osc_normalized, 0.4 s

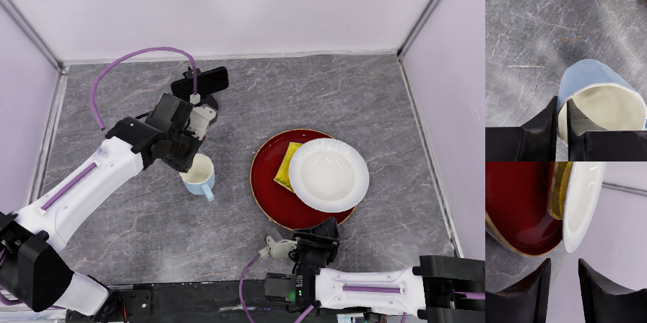R 161 -227 81, 89 -20 -41, 40 -8 91, 30. L 322 110 127, 33 -24 -91, -60 -80 -1, 8. Camera 11 -26 848, 39 0 -92, -3 -100 -1

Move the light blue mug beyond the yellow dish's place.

[0.000, 0.000, 0.000, 0.000, 0.000, 0.000, 0.27, 0.001, 0.000, -0.003, 0.001, 0.003, -0.001, 1.00]
